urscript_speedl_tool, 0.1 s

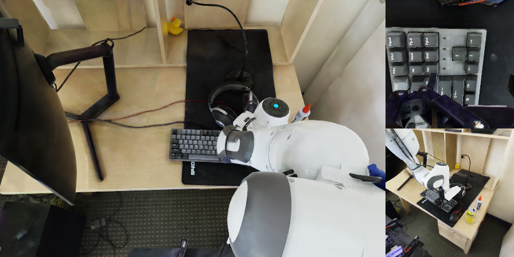R 206 881 328, 0 100 -1, -5 -1 -100, 89. Camera 936, 0 89 45, 100 0 0

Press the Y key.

speedl(in_tool([-0.145, -0.015, 0.004, 0.00, 0.00, 0.00]), a=5)
rq_move(0)
